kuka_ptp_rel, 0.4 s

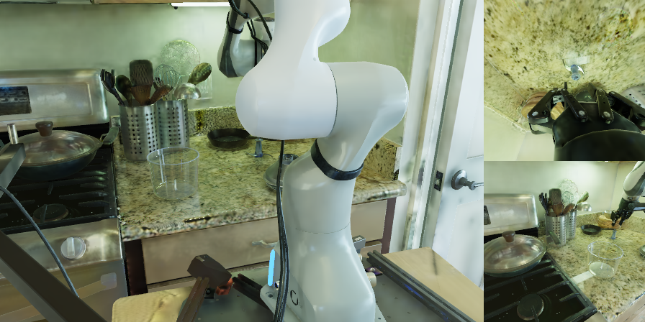R joints -5 26 -5 -114 6 158 -6, 671 -118 105, 28 -4 -96, 15 99 0, 52. Camera -550 274 475, 90 -25 -36, -27 -96 -1

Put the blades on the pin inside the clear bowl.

PTP_REL {A1 -0.15, A2 1.88, A3 0.27, A4 0.37, A5 0.31, A6 1.52, A7 -0.17}
GRIP(53.0)
